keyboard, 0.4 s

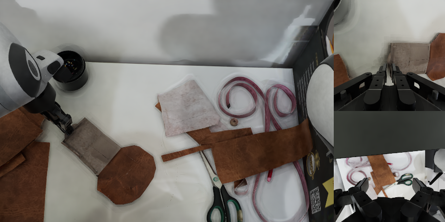R 275 580 234, -2 100 -2, -14 -2 -99, 85. L -245 841 344, 28 94 -20, 76 -34 -55, 9. Camera 882, 0 91 42, 100 0 0

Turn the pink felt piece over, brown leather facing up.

L> a1 f2 w1 z13
